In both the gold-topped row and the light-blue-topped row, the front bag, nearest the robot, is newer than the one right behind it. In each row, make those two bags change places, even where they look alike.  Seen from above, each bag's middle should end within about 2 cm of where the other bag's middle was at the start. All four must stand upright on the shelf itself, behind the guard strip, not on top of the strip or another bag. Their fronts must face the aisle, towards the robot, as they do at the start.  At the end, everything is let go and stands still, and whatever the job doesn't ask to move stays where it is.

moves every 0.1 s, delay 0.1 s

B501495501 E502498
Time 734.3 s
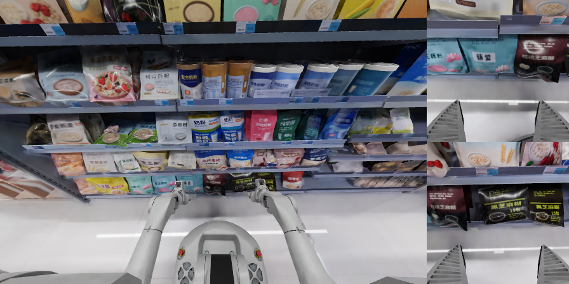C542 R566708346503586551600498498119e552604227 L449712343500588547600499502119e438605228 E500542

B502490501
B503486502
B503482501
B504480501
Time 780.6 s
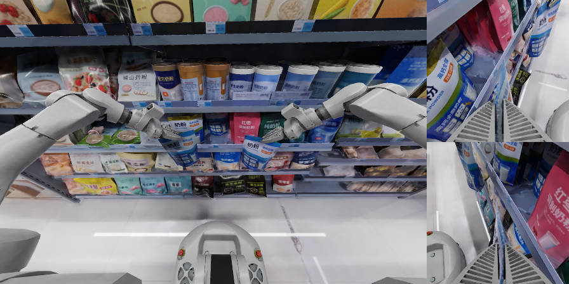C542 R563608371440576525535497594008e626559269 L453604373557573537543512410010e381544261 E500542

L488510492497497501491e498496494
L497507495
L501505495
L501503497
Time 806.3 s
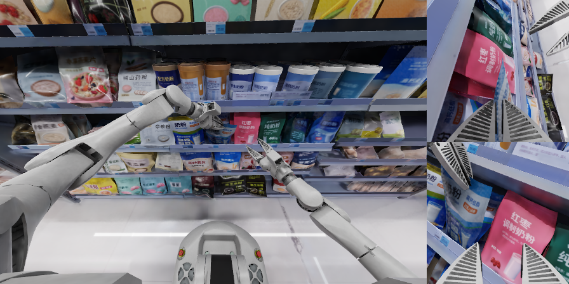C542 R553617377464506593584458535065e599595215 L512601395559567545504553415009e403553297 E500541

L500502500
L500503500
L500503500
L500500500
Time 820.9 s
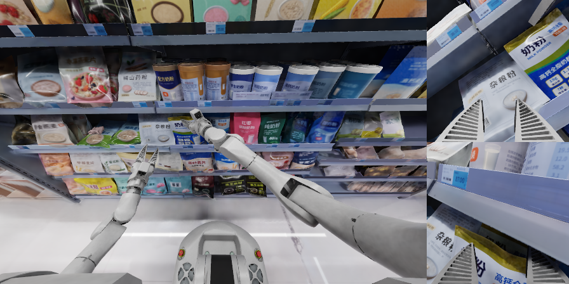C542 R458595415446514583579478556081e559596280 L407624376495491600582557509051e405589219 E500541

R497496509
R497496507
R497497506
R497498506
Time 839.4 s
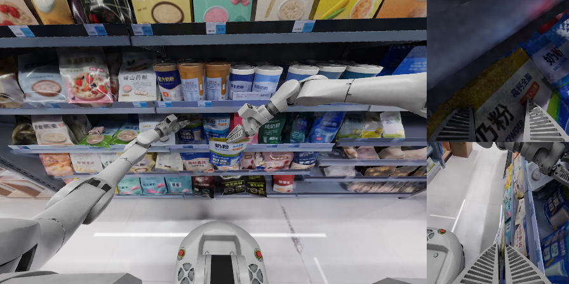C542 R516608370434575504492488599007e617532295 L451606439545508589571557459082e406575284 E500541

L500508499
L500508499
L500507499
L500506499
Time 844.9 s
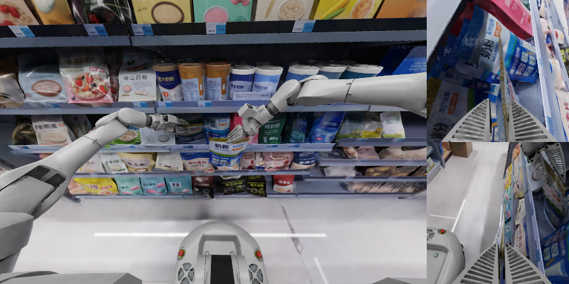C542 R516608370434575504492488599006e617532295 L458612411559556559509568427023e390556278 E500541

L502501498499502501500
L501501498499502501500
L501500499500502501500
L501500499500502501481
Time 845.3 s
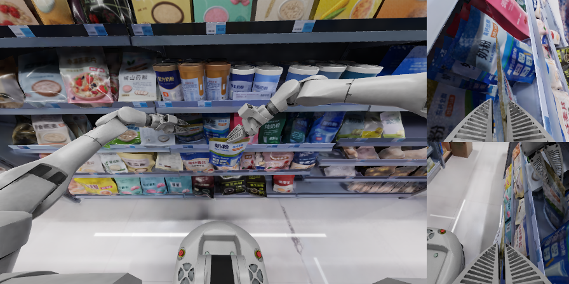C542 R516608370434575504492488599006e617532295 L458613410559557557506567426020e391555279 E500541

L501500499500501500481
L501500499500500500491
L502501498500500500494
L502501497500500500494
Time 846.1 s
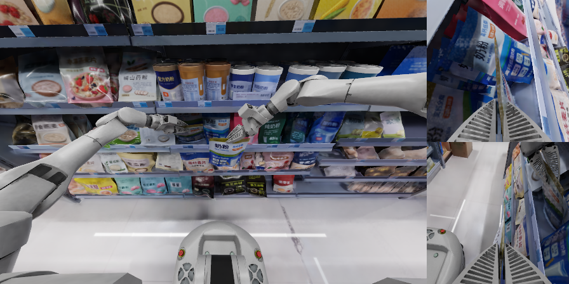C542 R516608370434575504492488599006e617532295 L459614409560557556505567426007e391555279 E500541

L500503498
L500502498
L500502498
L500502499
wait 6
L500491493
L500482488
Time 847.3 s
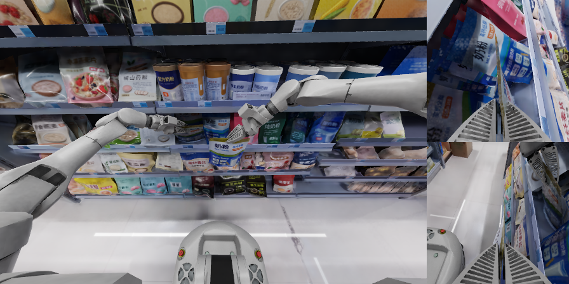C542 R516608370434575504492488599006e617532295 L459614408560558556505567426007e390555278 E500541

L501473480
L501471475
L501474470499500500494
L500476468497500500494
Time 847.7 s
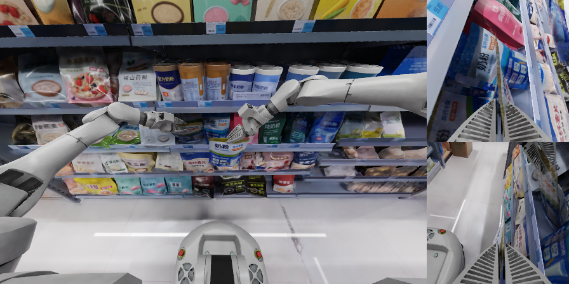C542 R516608370434575504492488599006e617532295 L459604400560558556505566425007e385550271 E500541

L500479470493500501494
L500483471488500501494
L500481475486500500494e499491502
L500476479486500500494e501492508
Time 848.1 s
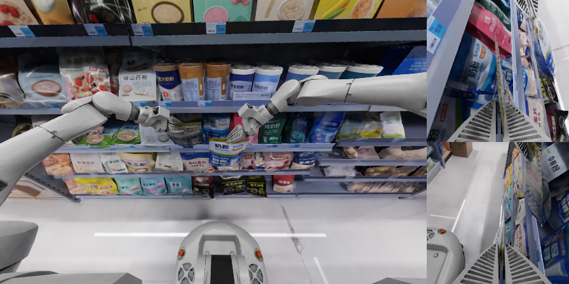C542 R516608370434575504492488599006e617532295 L459598387559565547505555417007e382543266 E500541

L503483489492500499494
L503487500
L502494502
L502495501
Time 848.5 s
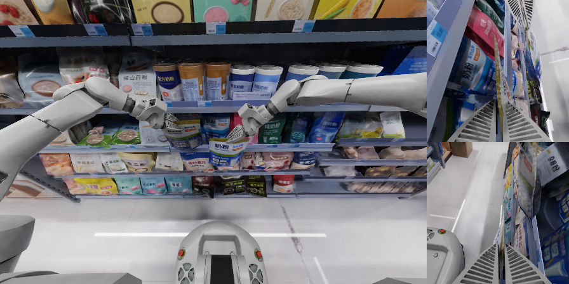C542 R516608370434575504492488599006e617532295 L458594383559570540505547412007e382541267 E500541

L502495501
L502496501
L502497501
L501497501
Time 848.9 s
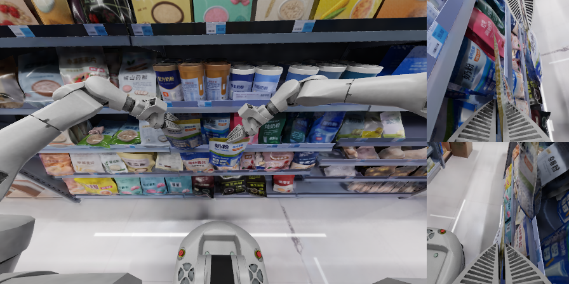C542 R516608370434575504492488599006e617532295 L459594383560570540505547412007e382541267 E500541

L501498500
hold
L497501500e500500499
L489504500499498500494e499503496
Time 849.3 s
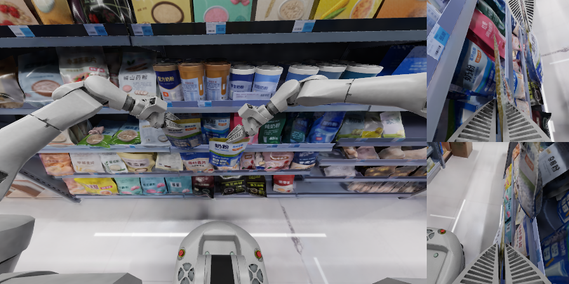C542 R516608370434575504492488599006e617532295 L459593383560569540505547412007e382541267 E500541

L478508500499496499494e498505490
L467515498498494498494e497508484
L456522495497493498494e496509479
L448526491497492498494e496508476
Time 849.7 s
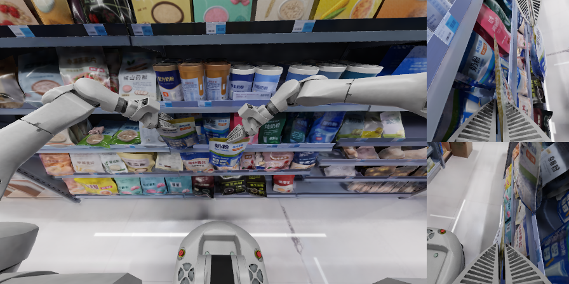C542 R516608370434575504492488599006e617532295 L449594384559568544512547413007e381543262 E500541

L442529487497491498494e496507472
L438531482496490499494e496505471
L437530478495490500494e496502471
L438528474495491500494e497499473
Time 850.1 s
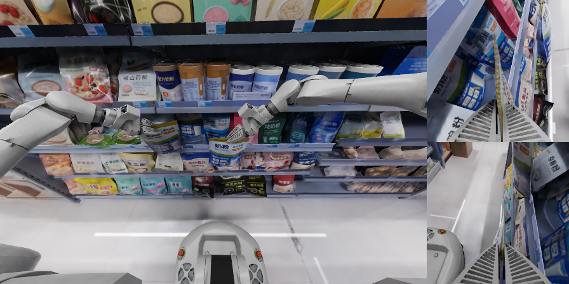C542 R516608370434575504492488599006e617532295 L425600381554567551525545414007e379545252 E500541

L441525473496492501494e497496474
L447521474497493502494e498495477
L456518476497495502494e498494482
L467515480497496501494e499495487
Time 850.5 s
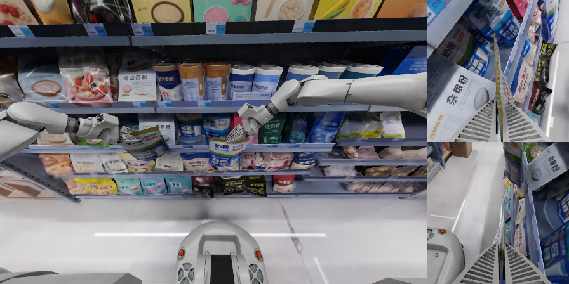C542 R516608370434575504492488599006e617532295 L402605373547569556535544417007e378543243 E500541

L481510486498498501494e499497492
L494506493e500498497
L499503497
hold
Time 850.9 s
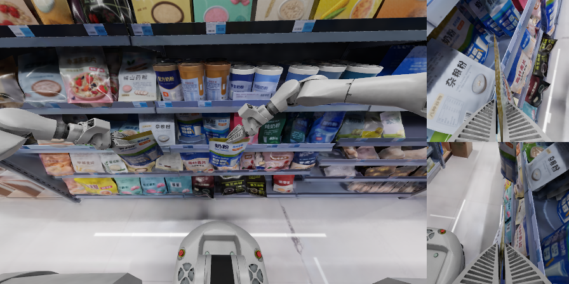C542 R516608370434575504492488599006e617532295 L395608369544570556537542417007e378542239 E500541

hold
hold
hold
hold
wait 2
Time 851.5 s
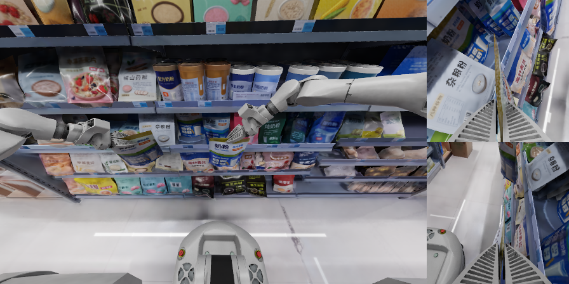C542 R516608370434575504492488599006e617532295 L395608369544571555536542417007e378542240 E500541

R494500501501500499495e498500502
R478502504503501498495e492500509
R457503507506500496495e483500518
R440504505510499495495e474501525
R427502502513499494495e467503528
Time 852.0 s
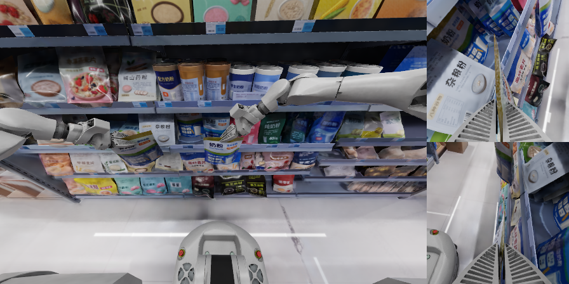C542 R505608373436577510493482598006e612532300 L395608369544571555536542417007e378542240 E500541

R421498496516498494495e460504529
R420491490519497494495e456506528
R424483485520496496495e455507524
R431476482520496498495e457507520
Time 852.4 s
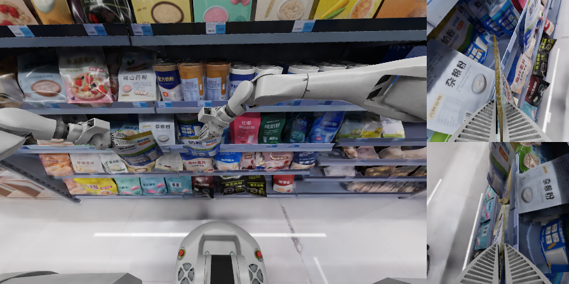C542 R474605373442576528490459591006e598533310 L395608369544571555536542417007e378542240 E500541

R442472482518497500495e461507515
R455473484515497501495e469506510
R473482490510498501495e481504505
R489492496505499500495e492502502
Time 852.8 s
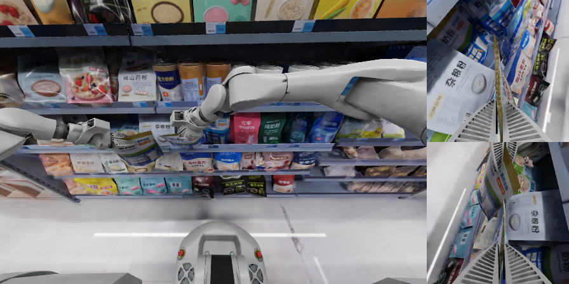C542 R454595367440569541486440579006e585535316 L395608369544571555536542417007e378542240 E500541

R497495501
R499496503
R499496503
R499496503
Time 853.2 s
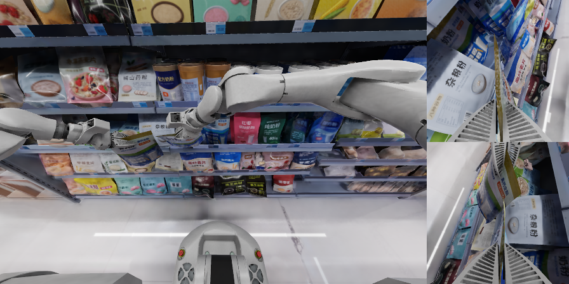C542 R452594366440568542486439578006e583535316 L395608369544571555536542417007e378542240 E500541

R499496503
R499497502
hold
R500499507
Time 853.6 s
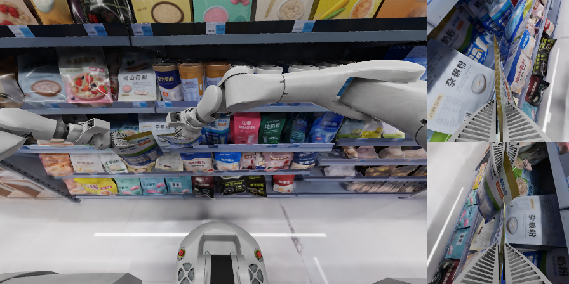C542 R452593366440568543486438577006e583535316 L395608369544571555536542417007e378542240 E500541

R500500512
R500502515
R500501515
R500500516
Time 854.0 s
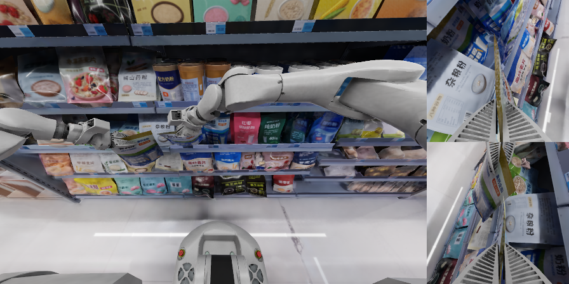C542 R452594371440567543486438577006e582535316 L395608369544571555536542417007e378542240 E500541

R500500515
R500500509
R499500510
R499502512
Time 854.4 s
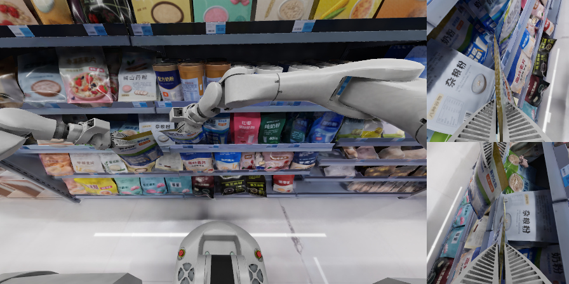C542 R452594376440567543486438577006e582535316 L395608369544571555536542417007e378542240 E500541

R500502515
R500501515
R500501515
R500501514
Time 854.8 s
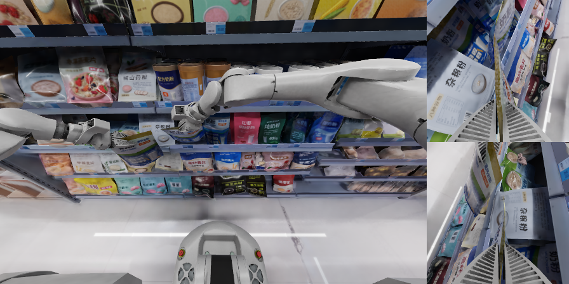C542 R452594381440567543486438577006e581535317 L395608369544571555536542417007e378542240 E500541

R500504513
R500506513
R500507513
R500508512
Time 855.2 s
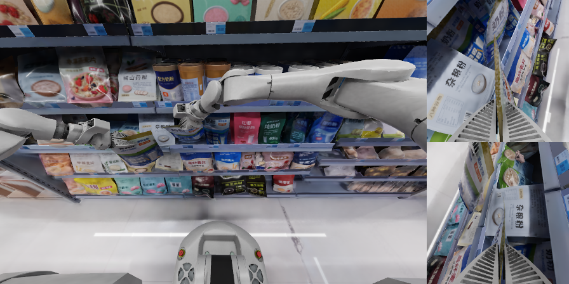C542 R453595387440567544486438577006e580535317 L395608369544571555536542417007e378542240 E500541

R500508511
R500509510
R500510509
R499509508
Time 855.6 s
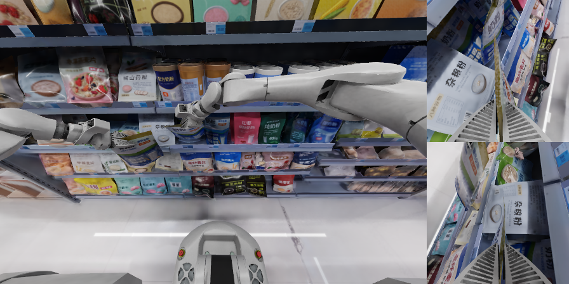C542 R453598392440567544486437577006e579537317 L395608369544571555536542417007e378542240 E500541

R499509507
R500508507
R500508506
R500506504
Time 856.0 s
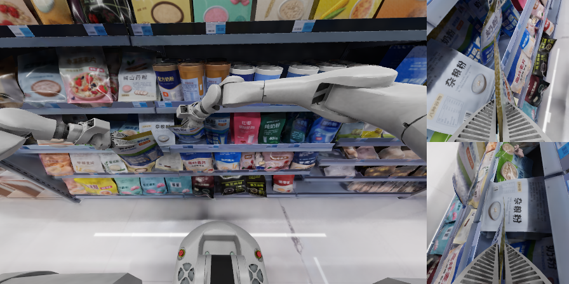C542 R453601395440567544486438577006e577538317 L395608369544571555536542417007e378542240 E500541

R500506503
R500506503
R500507503
R500506503
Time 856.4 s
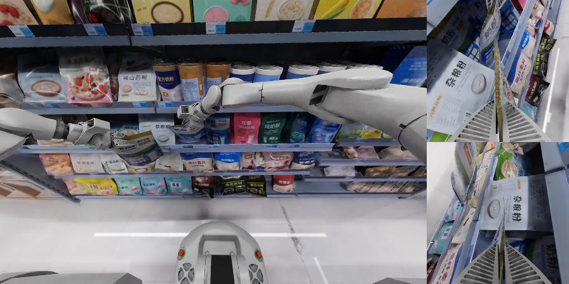C542 R453602397440567544487438577006e576539317 L395608369544571555536542417007e378542240 E500541

R500506502
R500505502
R500506502
R500505502
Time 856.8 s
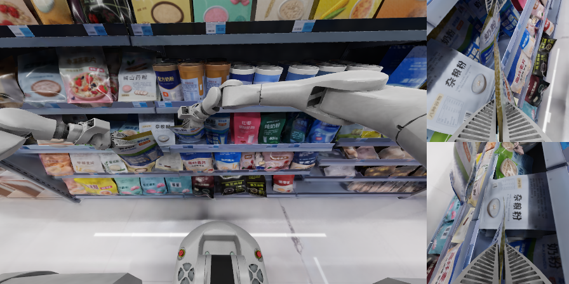C542 R453603399440567544487438577006e576540317 L395608369544571555536542417007e378542240 E500541

R500505501
R500504501
R501504500
R500504499
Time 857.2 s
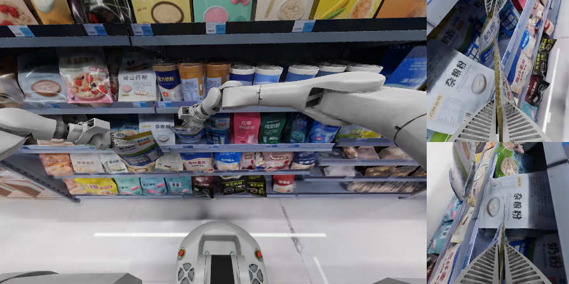C542 R453604400440567544487438577006e575541317 L395608369544571555536542417006e378542240 E500541

R500505499
R500505500
R501504500
R500504500
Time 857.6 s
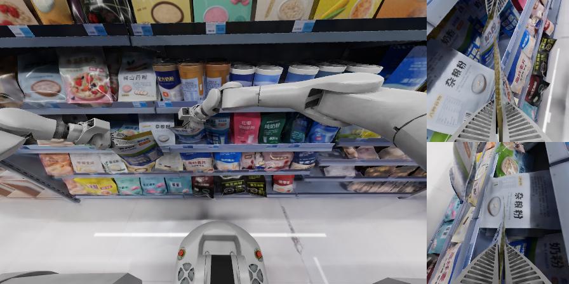C542 R453605400440567544486438577006e575541317 L395608369544571555536542417006e378542240 E500541

R500504500
R500505500
R500504500
R500504500
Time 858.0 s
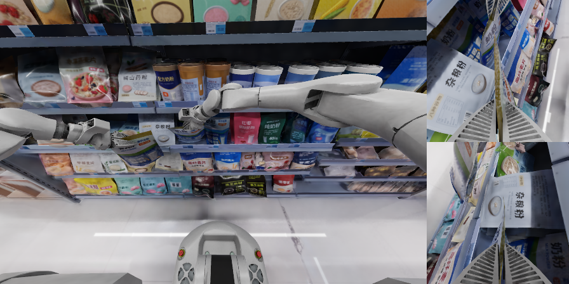C542 R453607400440567544486438577006e575542317 L395608369544571555536542417006e378542240 E500541

R500503501
R500502500
hold
hold
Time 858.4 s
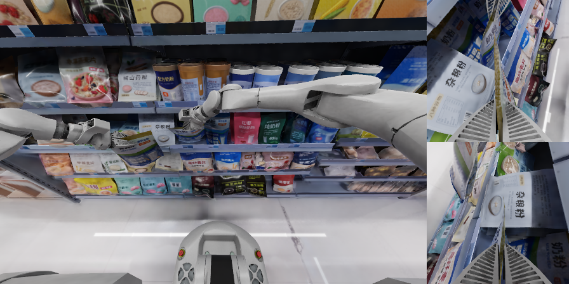C542 R453607400440567544486438577006e575542317 L395608369544571555536542417006e378542240 E500541

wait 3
R500501500
R501502500
R501503501
R500503501
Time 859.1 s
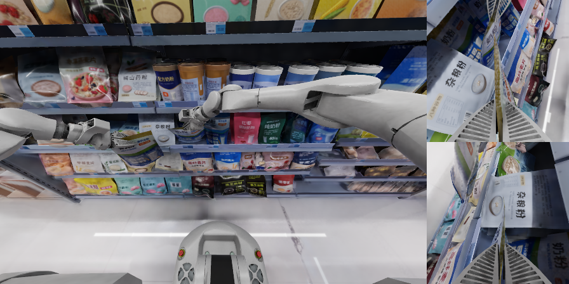C542 R452608399440567543486438577006e575542317 L395608369544571555536542417006e378542240 E500541

R500503501
R500502500
R500503500
R500503500
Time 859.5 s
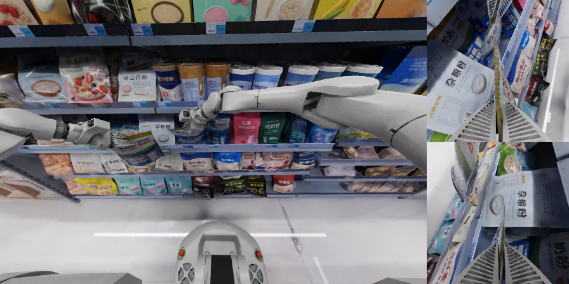C542 R453609400440567543486438577006e575543317 L395608369544571555536542417006e378542240 E500541

R500503500
R501504500
R501505500
R501505499
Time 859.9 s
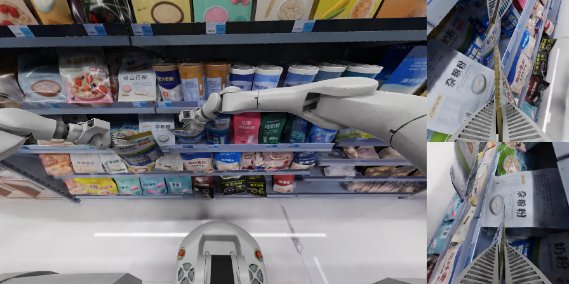C542 R452609400440567544486437577006e575543317 L395608369544571555536542417006e378542240 E500541

R501506499
R500500500
hold
hold
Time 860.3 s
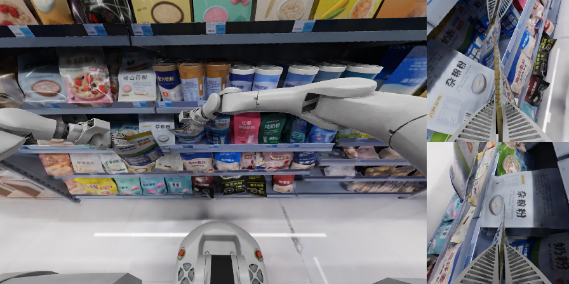C542 R452609400440567544486437577006e574543317 L395608369544571555536542417006e378542240 E500541

hold
hold
hold
hold
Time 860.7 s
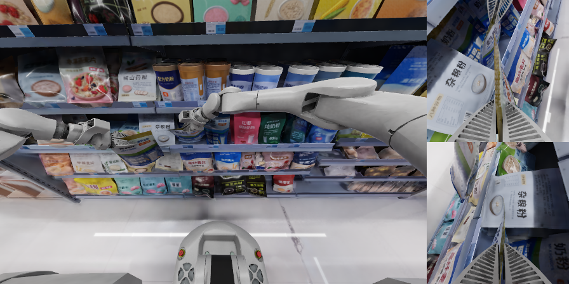C542 R452609400440567543486438577006e574543317 L395608369544571555536542417006e378542240 E500541

R500497505501501503518
R500493509501503505518
R500491511502505510526
R501493510503506514513
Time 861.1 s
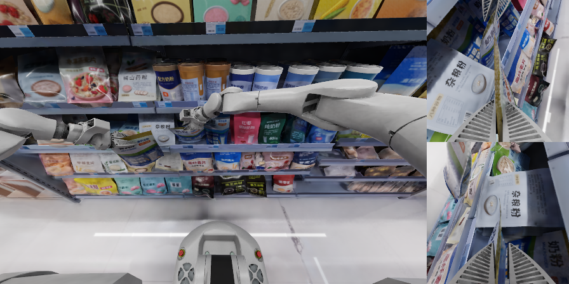C542 R452607403438563547491435576024e576545316 L395608369544571555536542417006e378542240 E500541

R503496508504507515512
R503497508504507516507
R503498508505508516508
R503499508505508515506
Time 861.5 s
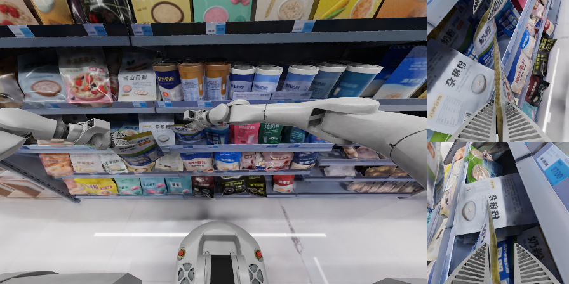C542 R453602409432545558513430570038e581554312 L395608369544571555536542417006e378542240 E500541

R503499507505509514508
R503498508506509514506
R502499508506509514508
R502500509506510513506
